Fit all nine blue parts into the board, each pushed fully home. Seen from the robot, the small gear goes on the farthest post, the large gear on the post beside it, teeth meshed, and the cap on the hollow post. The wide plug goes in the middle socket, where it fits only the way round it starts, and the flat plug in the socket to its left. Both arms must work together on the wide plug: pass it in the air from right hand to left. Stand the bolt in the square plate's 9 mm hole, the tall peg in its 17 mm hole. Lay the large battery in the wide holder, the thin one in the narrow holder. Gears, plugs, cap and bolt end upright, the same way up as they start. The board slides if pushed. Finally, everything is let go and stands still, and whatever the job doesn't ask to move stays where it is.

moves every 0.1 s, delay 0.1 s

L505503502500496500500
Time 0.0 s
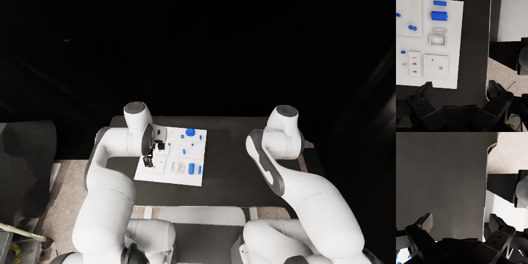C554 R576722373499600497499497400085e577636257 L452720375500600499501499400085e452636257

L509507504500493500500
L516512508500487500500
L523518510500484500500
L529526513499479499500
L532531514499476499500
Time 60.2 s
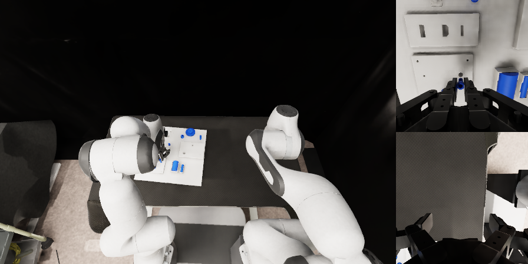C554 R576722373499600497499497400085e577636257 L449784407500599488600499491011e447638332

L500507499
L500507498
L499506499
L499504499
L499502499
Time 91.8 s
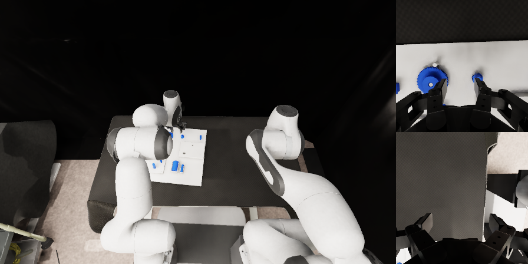C554 R576722373499600497499497400085e577636257 L471782455501600502599499489043e455657354

L511499494
L510500494
L510500494
L510501495
L508504495
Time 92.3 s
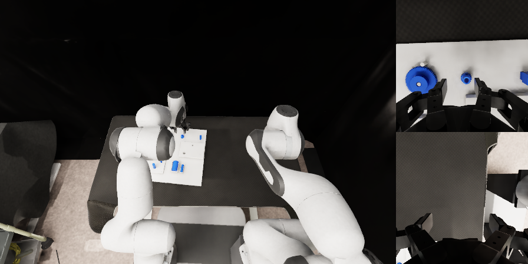C554 R576722373499600497499497400085e577636257 L476782454501600502599499489043e457657354

L505507496
L504509496
L502508497
L501506498
L501503500
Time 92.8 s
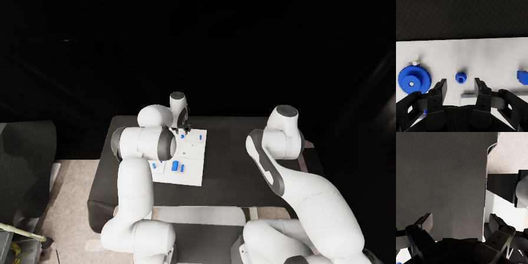C554 R576722373499600497499497400085e577636257 L478784453501600501599499489043e458658355

L500502501
hold
hold
hold
hold
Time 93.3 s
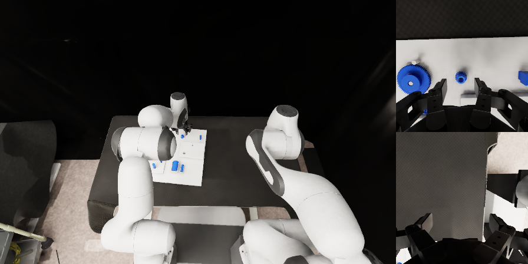C554 R576722373499600497499497400085e577636257 L478785452500600500600500490043e458658355

hold
hold
L500503501499499500489
L500506500499499500489
L500507499499500500490
L500508499
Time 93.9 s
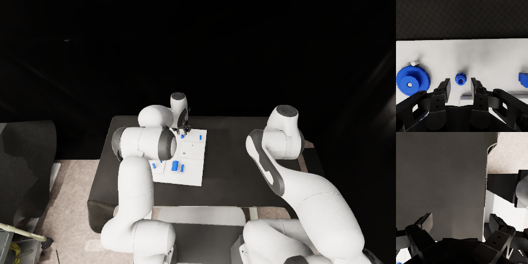C554 R576722373499600497499497400085e577636257 L478786453500600500600500491032e458659356

L500508499
L500507500
L500507501
L500505501
L500503501
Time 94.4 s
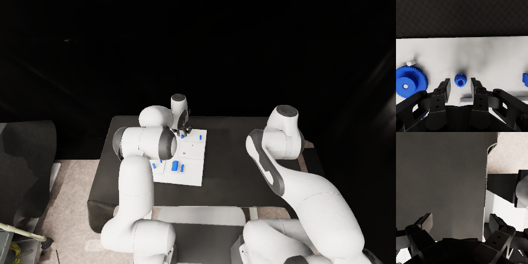C554 R576722373499600497499497400085e577636257 L478789452500600499600500491032e458660357

hold
hold
hold
hold
hold
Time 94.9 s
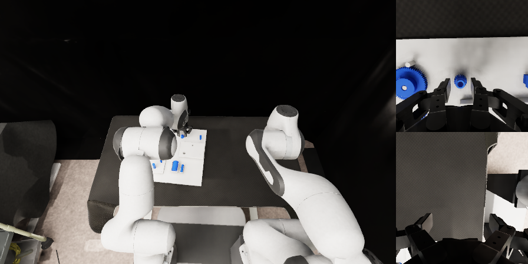C554 R576722373499600497499497400085e577636257 L478789453500600500600500491032e458660357

hold
hold
L499500500500500500468
L499500500500500500468
L499500500500500500469
L499500500500500500484
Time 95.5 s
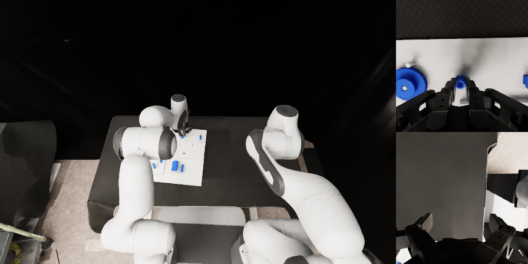C554 R576722373499600497499497400085e577636257 L478789453500600500600500491015e458660357

L499500499500500500486
L499500499500500500486
L499500499500500500486
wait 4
L499491500
L498483500
L486475506
L475468512
L465471515
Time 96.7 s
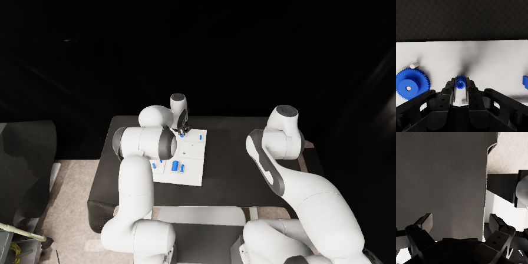C554 R576722373499600497499497400085e577636257 L477787454500600501600500491014e458660357

L463477515
L468485512
L480491507
L487495505
L491497505
